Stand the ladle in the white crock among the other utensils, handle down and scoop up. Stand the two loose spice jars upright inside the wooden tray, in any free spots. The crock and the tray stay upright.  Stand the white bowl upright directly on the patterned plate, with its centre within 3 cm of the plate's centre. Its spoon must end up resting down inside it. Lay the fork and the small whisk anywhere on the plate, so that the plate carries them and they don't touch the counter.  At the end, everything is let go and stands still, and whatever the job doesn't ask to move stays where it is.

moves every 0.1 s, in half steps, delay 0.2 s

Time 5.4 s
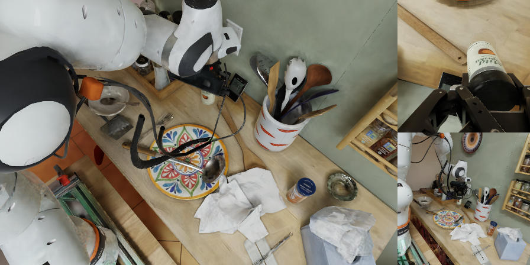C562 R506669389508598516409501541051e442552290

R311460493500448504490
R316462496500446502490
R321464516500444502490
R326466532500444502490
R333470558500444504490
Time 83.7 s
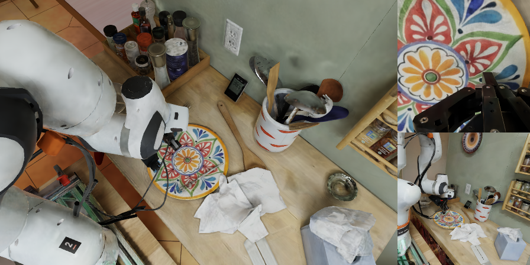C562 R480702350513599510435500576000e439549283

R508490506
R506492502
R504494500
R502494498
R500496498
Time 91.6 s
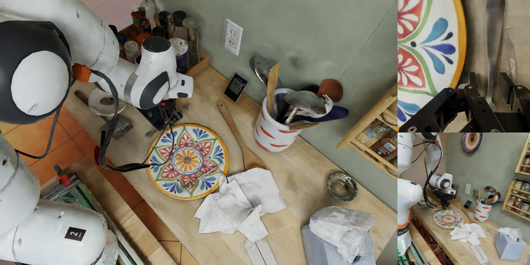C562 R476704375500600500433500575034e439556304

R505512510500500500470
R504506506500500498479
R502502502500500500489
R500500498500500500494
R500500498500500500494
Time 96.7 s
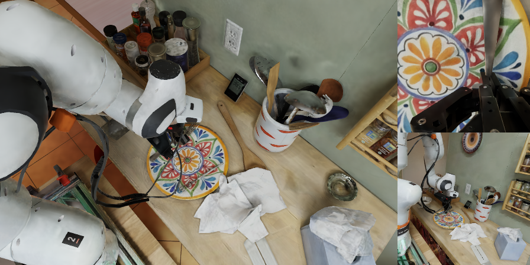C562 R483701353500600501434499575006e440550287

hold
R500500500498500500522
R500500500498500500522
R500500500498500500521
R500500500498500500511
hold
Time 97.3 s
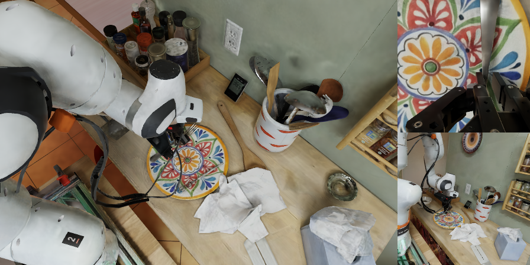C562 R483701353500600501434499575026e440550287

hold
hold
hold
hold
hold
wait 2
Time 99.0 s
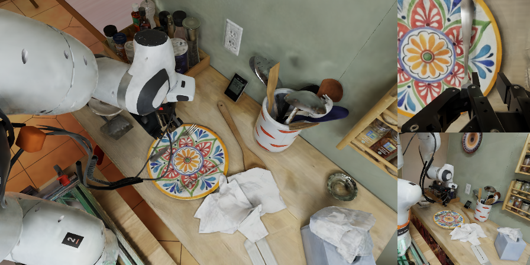C562 R475682359503600495436506576028e434548276

R372482613473518482500
R375492621473520482500
R377506627471520482500
R377518629471520482500
R377530631469520484500
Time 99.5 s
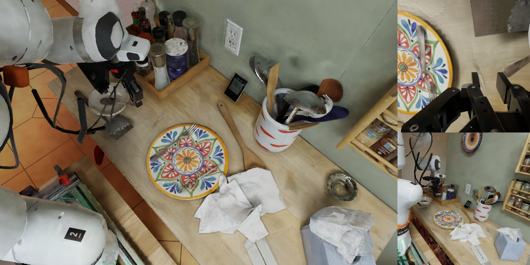C562 R449673377513597480445524580028e430550288

R375540633469520484500
R387544625471518486500
R395546618475516485500
R414544601479514489500
R429540586481512491500
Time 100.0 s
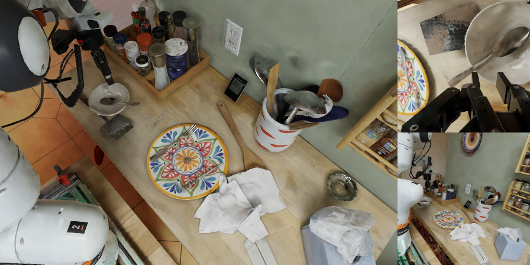C562 R428674394520591464456541580028e427559311

R450534567488510493500
R463528552490508495500
R476524535494506498500
R485522523
R491522515
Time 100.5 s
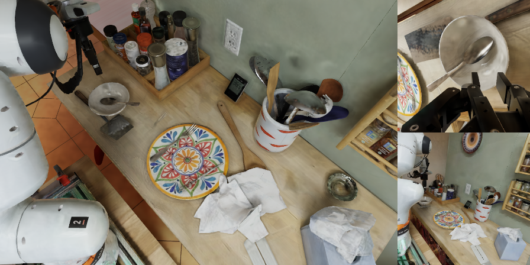C562 R417677406523586454463551578028e423572328

R490520509
R490520507
R490522505
R492522502
R492516502
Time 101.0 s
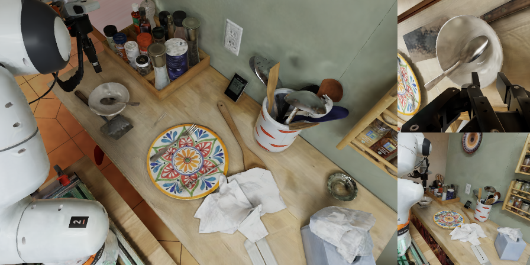C562 R416677408522586454464551578028e422574330

R494508502
R496502502
R498496502
R498496500
R498496498
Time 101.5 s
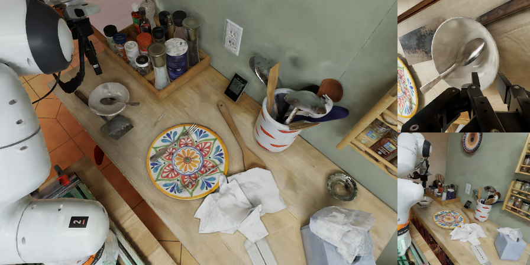C562 R416680408522586453464552578028e422576332

R498498496
R498498496
R500498496
R500498496
R500498496
R500498496
R502498496
R502498496
R502498496
R502498496
R502498496
R502498496
R502500496
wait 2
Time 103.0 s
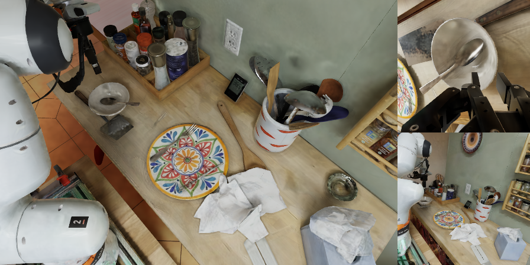C562 R415679408522586453464551578028e422576332

hold
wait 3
R500514502
R500526502
R498556504
R496584506
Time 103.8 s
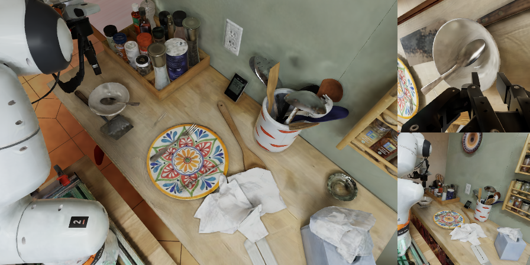C562 R415680407522585453464552577028e422576332

R500594500
R504596494
R508578492
R510560493
R508542498
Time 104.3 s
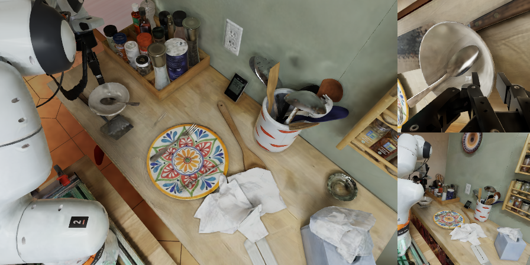C562 R415693405521585452464552577028e422578333

R506532500
R504524504
R504518508
R503514510
R503512512
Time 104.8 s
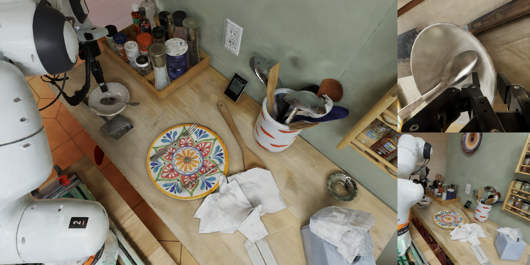C562 R416698403520585452464552577028e423579334

R503510512504498498472
R503510510502498498472
R502510508502498498476
R504508508502498496486
R504506506500498496493
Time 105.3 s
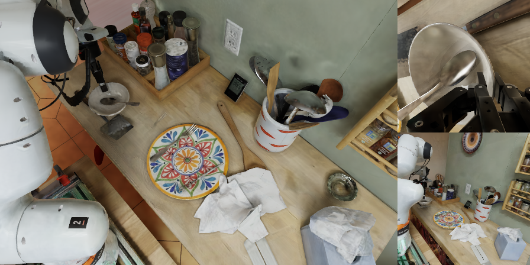C562 R416698403520586453464551578007e423579334

R504506506500498498493
R502506506500498498493
R502508506
R502506504
R502508504
R502508504
R502500504
R502492504
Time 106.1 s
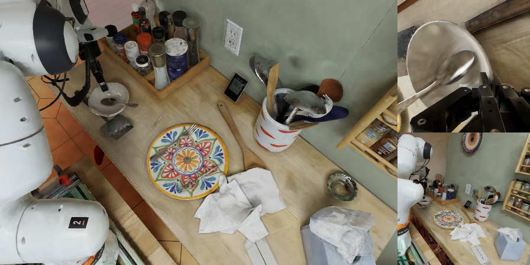C562 R417698404521586453464551578007e423578333

R502470504
R502448504
R500418502
R500390498
R511376483
R522372471
R549398445
R574424424
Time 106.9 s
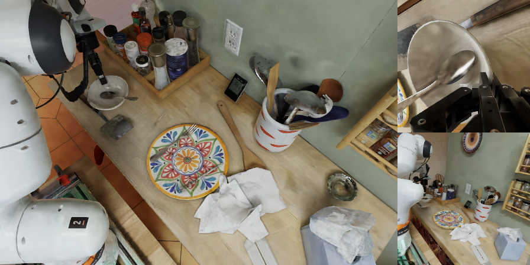C562 R418689405522586454465551579007e423576331

R596450400494496504494
R610464390496496504494
R612470387498494504494
R612470385500494504494
R608468386500498504494
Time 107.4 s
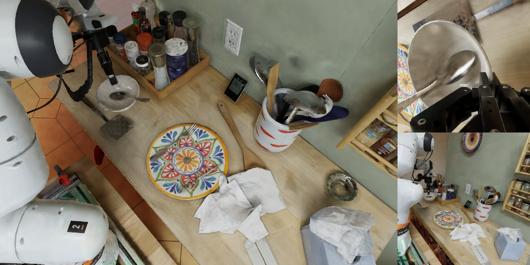C562 R435681394522585453467552578007e428566321

R606468388500500504494
R604470394502506506494
R604474400502512506494
R603478406502518506494
R601480412502522504494
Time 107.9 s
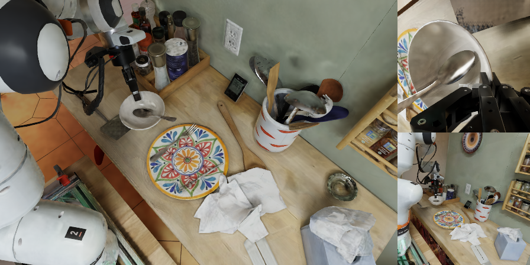C562 R457681377520585451471553580007e434558311

R597482416502528504494
R596484422502532504494
R596486424502534506494
R594486429504536506494
R584490433504536506494
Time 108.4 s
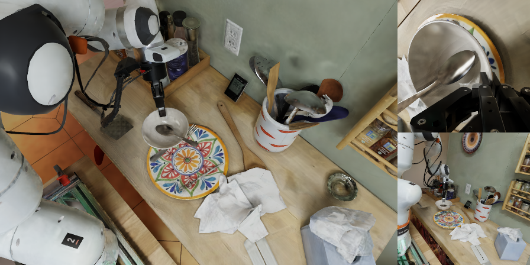C562 R478682363510585448488553584007e439556305

R575492440504536508494
R552502455504528508494
R532514470504522508494
R511528485504514508494
R496538496502508508494
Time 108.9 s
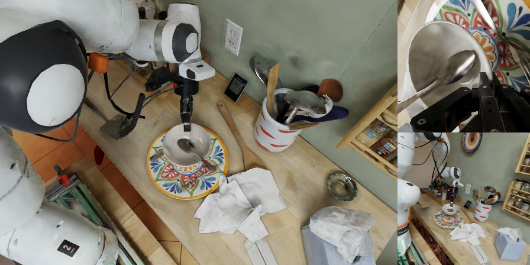C562 R496683351500585447506552585007e445556304

R488542501502504508494
R486542503502504506494
R488532503502504506494
R488520503502504506494
R488512503502506506494
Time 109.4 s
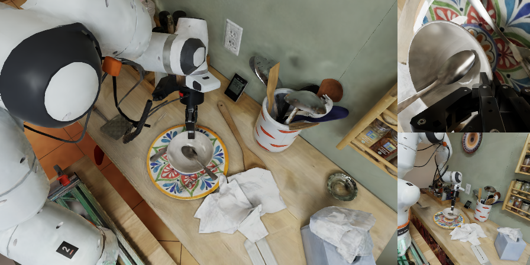C562 R497692351499585448507552585007e447559307

R488506503502506504494
R490502503504506504494
R490500503504506504494
R490496503502506504494
R490496503502506504494
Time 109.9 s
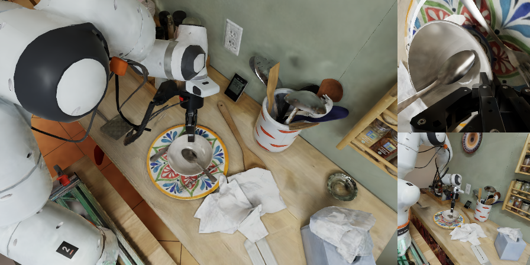C562 R497696351499585447507553585007e448560309

R490496503502506504494
R490496503502506504494
R490496503502506506494
R490496503502504504494
R490496503502504504494
R490496503
R490496503
R490496501
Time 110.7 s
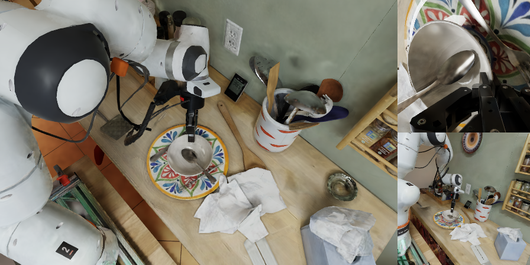C562 R496696351497585448508552585007e449560309

R494496500
R494496500
R494496500
R496496498
R496496498
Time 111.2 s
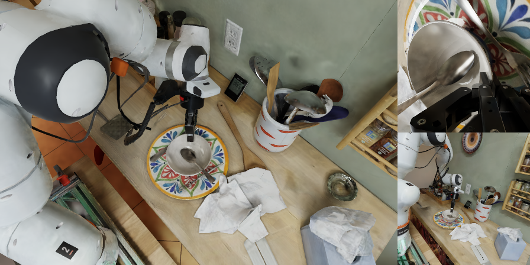C562 R496696351496586449509552585007e449560309

R496496498
R498496498
R500496498
R500498496
R500498496
R502498496
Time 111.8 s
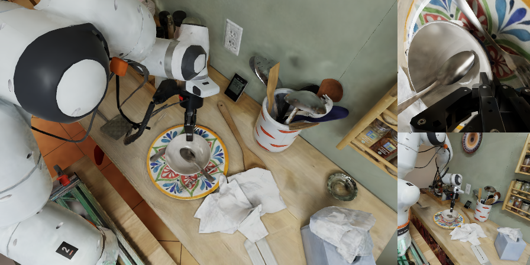C562 R495696351496586449508551585007e448560309

R502498496500498500524
R502498496500500500524
R502498498500500500522
R502498498500500500513
R504500500
R504502500
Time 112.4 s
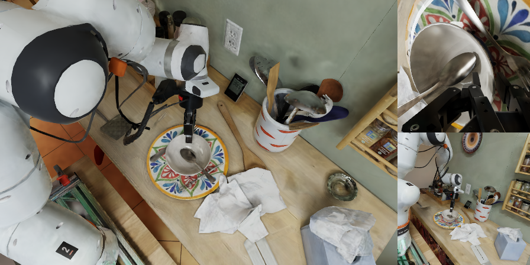C562 R495695351495586449508552585030e448560308

R504502500
R504502500
R504502500
R504502500
R504502500
R504502500
R502494506
R503484512
R503462526
R504440538
R502416540512500499500
R498400538522500499500
R493386526536500498540
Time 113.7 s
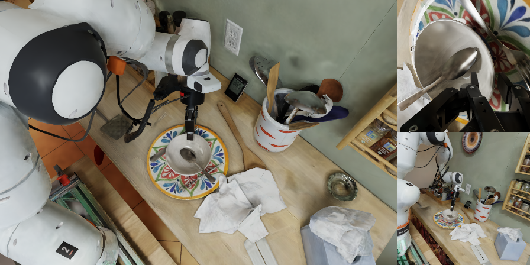C562 R497690354496586449508551586031e447558305

R491374513544500497540
R490386501542500496540
R490402493540500496540
R488436493532500496536
R488462497524500499527
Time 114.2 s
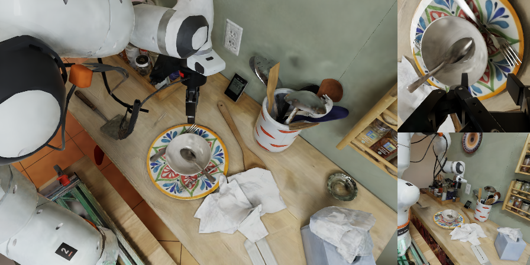C562 R497669358497595469508531595061e441551291

R490486499516500499518
R494500502510500499509
R498506506
R500508506
R500506508
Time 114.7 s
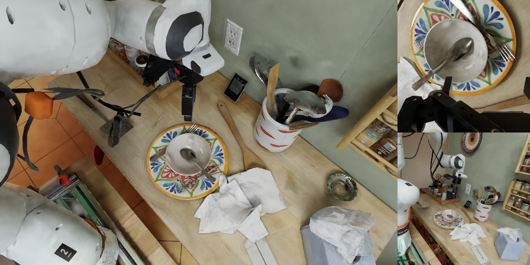C562 R496663356498597477508523597088e436548281

R500504506
hold
hold
hold
hold
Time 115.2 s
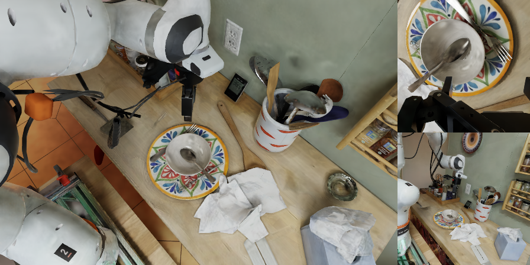C562 R496664357498598479509521597088e436548281

hold
hold
hold
hold
hold
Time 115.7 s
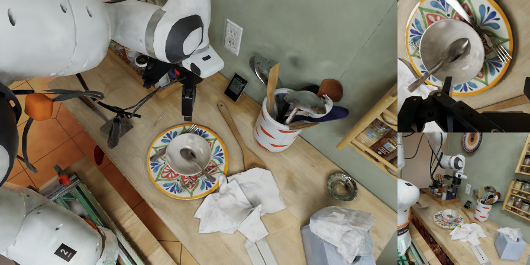C562 R496664358498598479509521597088e436548281

hold
hold
hold
hold
hold
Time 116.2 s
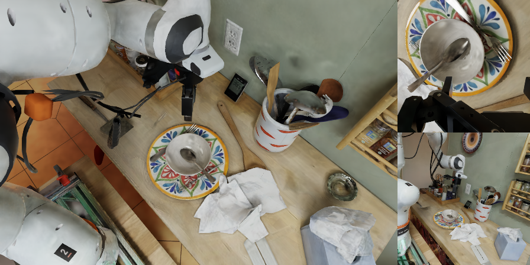C562 R496664358498598479509521597088e436548280

hold
hold
hold
hold
hold
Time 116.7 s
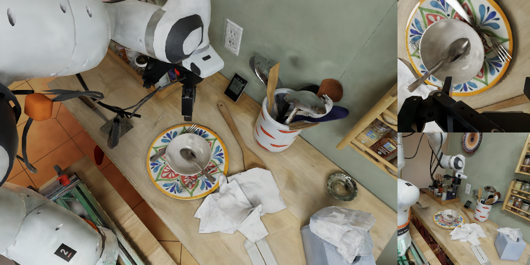C562 R496664358498598479509521597088e436548280

done
